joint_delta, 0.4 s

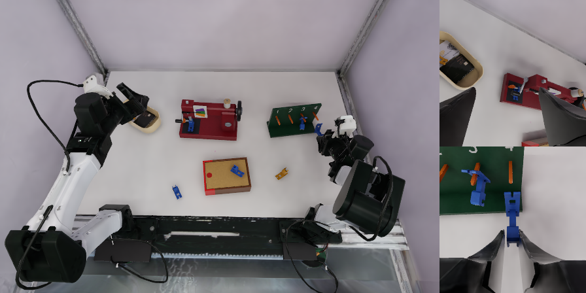R joints -29 80 18 39 -34 -12, 327 -389 85, 94 12 -33, 12 -99 -2, 14. L joints 0 57 45 -6 5 -30, 344 273 259, 95 -9 -30, 8 -86 51, 82. Camera -147 -22 874, 48 2 -88, 2 -100 -1

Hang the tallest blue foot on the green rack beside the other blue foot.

R507503498547498515486
